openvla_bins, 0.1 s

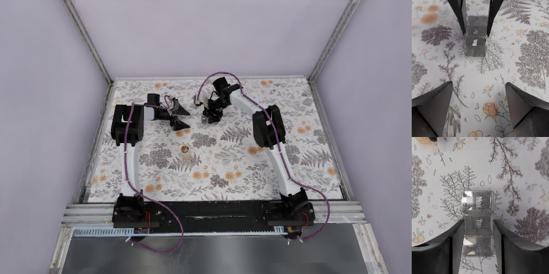R 18 -94 1143, -62 38 69, 1 -87 49, 39. L -89 -88 1137, 99 3 15, 5 87 -49, 72. Camera 966, -1 -51 -86

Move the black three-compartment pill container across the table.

128 128 128 128 128 129 65 130 128 129 127 128 128 211
